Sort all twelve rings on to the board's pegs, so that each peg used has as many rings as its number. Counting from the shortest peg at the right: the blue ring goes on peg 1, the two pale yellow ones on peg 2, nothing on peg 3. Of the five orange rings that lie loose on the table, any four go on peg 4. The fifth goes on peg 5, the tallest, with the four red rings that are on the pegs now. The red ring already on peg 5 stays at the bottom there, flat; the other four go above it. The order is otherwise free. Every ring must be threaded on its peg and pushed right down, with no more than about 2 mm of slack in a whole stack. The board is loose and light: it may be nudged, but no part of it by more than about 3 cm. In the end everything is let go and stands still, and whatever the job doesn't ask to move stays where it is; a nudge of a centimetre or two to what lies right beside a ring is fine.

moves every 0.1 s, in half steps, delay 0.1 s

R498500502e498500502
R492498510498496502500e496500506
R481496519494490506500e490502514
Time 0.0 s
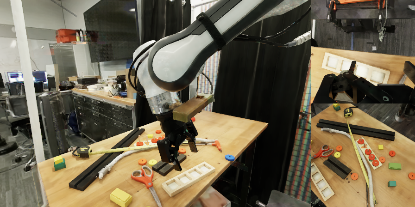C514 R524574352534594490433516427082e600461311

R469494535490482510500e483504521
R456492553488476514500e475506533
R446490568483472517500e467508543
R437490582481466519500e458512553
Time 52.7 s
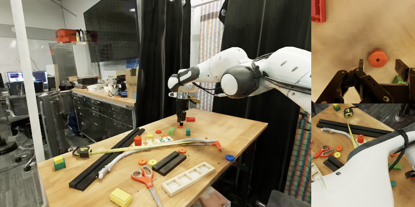C514 R538599493492600499510500401056e582516381

R496528504
R496526504
R496524506
R494518508
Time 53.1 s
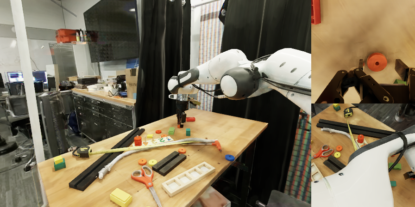C514 R539602492493600498510498401056e582517381

R494514510
R494510512504502502460
R494508512504502502460
R494506512504500502462
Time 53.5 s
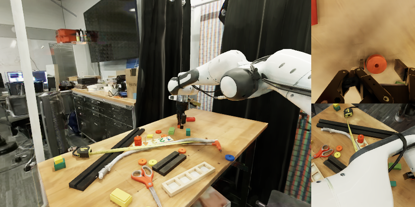C514 R539603492493600497510498401044e582517381

R494506512504500502472
R494506512504500502481
R496504512504500502481
R496494510502502502481
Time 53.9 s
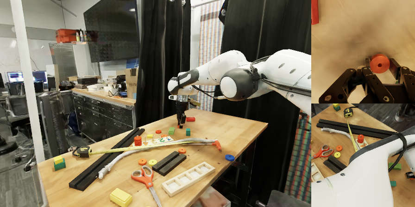C514 R538603493492600498510499401035e581518381

R498484506
R498458504
R500432502
R498412494498498502490
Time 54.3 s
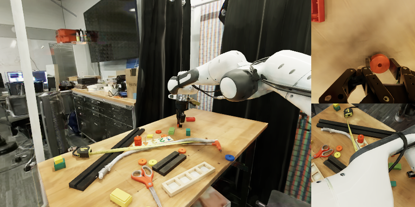C514 R537600494492600500510501401035e582518381

R500398486498496500490
R485408464496494500490
R470422441496492498490
R472448441494494498490
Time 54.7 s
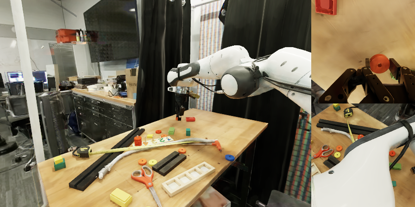C514 R535587494490599501512503401035e581514380

R462472425494492498490
R461486413492492496490
R455490404494492496490
R468490423496494496490
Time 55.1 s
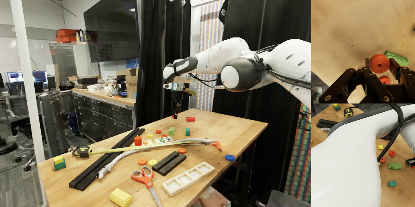C514 R527585486490600499516500401035e579508376

R469490421498494496490
R467490419500496496490
R461490411500494496490
R474490423
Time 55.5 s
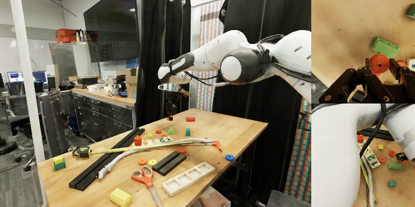C514 R519585478490599498521500402035e576502372

R471490419500496496490
R469490417500496496490
R461492409
R474492423500498494490
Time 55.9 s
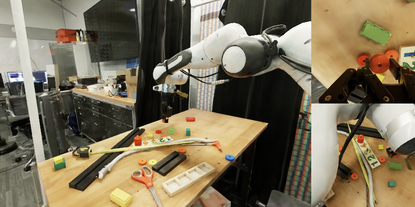C514 R510584468489599497524500403035e574497366

R473492421500496494490
R469492419500496496490
R463492413502494496490
R474492427502496496490
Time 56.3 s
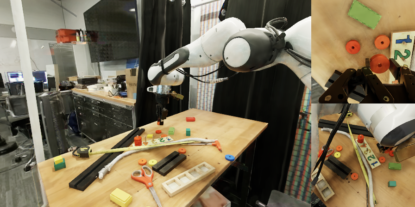C514 R502584459489599496528499404035e572494362

R472490423502496494490
R471492419502496494490
R465492415502496494490
R474492429502496496490
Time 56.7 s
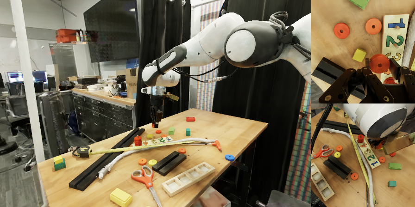C514 R495584450490599496531499405035e570491359

R478494431502496496490
R484496439
R488496442
R490496446504498494490
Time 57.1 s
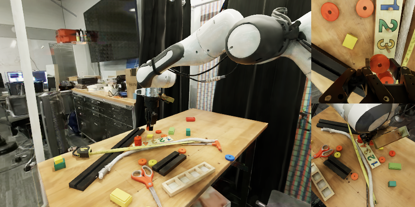C514 R490585444490599495533499406035e569490356

R497494454504498494490
R501498460
R505500464
R505502468
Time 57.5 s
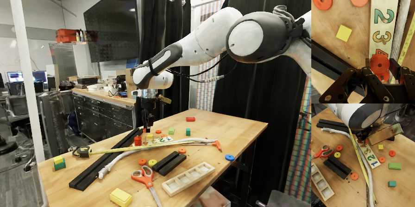C514 R487586440490599495534499406035e568489355

R505504468502500496490
R505504468
R503504468
R505502470
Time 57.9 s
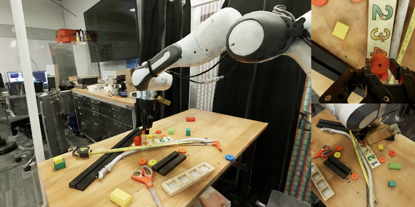C514 R486587439490599495535499406035e568489354

R507500474
R511498478
R513496480
R513494480
